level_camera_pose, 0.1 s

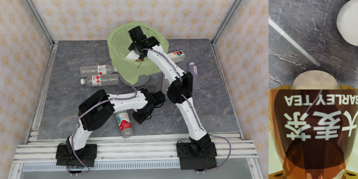R 27 791 687, -15 80 59, -77 -46 44, 36. L 62 931 324, -2 100 -1, 67 2 74, 36. Camera 947, 2 88 48, 100 -2 0
R507698422485580559423454544036 L516733331498600499567502574036

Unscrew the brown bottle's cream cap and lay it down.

R507698422486580559423454544000 L516733331498600499567502574000
